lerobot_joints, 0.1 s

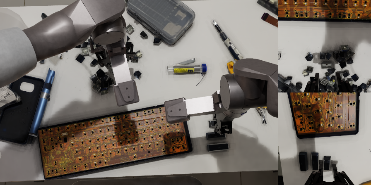R joints 97 53 -128 -115 32 46 40, 307 -209 28, -3 3 -100, 100 4 -3, 20. L joints -94 10 119 -70 -3 -21 -63, 455 29 58, 0 0 -100, -21 98 0, 37. Camera 100 -12 1084, 26 -1 -97, -4 -100 0
{"right_j1.pos": 97.0, "right_j2.pos": 53.1, "right_j3.pos": -128.1, "right_j4.pos": -115.1, "right_j5.pos": 31.8, "right_j6.pos": 46.3, "right_j7.pos": 40.4, "right_grip.pos": 29, "left_j1.pos": -93.8, "left_j2.pos": 10.1, "left_j3.pos": 118.7, "left_j4.pos": -69.7, "left_j5.pos": -3.3, "left_j6.pos": -21.3, "left_j7.pos": -63.0, "left_grip.pos": 52}

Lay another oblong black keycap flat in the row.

{"right_j1.pos": 100.5, "right_j2.pos": 56.2, "right_j3.pos": -126.1, "right_j4.pos": -118.0, "right_j5.pos": 29.3, "right_j6.pos": 47.7, "right_j7.pos": 46.2, "right_grip.pos": 29, "left_j1.pos": -95.2, "left_j2.pos": 9.3, "left_j3.pos": 120.9, "left_j4.pos": -69.7, "left_j5.pos": -4.9, "left_j6.pos": -21.4, "left_j7.pos": -61.6, "left_grip.pos": 52}
